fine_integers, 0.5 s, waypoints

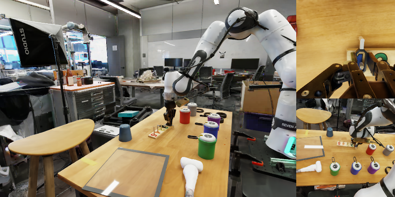R 576 -66 31, 1 0 -100, 13 99 0, 19. Camera 251 832 426, 46 -86 -23, -88 -48 -1
57567,-6635,3074,1989,31256,-46,1931

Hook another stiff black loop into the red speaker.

57983,-8727,12552,1950,31332,25,0
